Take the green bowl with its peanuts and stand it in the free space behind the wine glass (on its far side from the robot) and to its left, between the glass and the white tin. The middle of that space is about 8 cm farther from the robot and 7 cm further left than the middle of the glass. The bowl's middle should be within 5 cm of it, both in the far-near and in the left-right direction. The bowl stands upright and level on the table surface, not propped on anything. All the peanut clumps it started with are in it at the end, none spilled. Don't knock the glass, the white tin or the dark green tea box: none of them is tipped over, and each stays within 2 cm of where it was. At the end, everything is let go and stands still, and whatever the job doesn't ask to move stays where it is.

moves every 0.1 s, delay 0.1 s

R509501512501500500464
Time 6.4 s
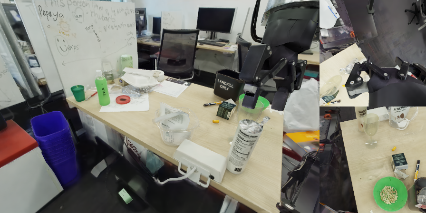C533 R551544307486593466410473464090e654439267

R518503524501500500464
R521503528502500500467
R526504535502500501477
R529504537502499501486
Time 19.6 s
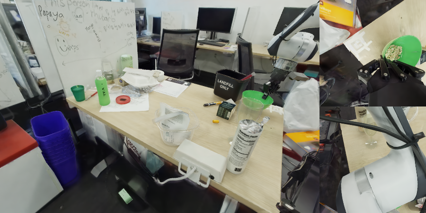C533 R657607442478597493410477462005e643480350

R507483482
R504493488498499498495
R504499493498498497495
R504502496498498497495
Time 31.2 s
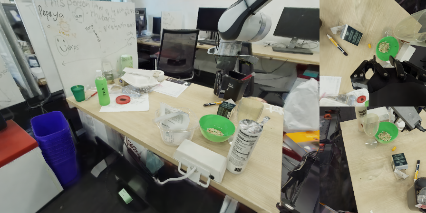C533 R572586403496597478479477405054e618458325

hold
hold
hold
hold
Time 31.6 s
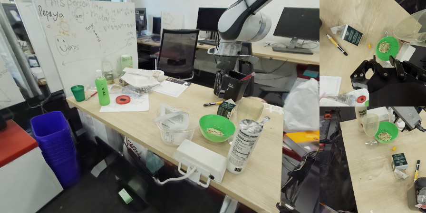C533 R572586403496597478479477405054e618458325

done
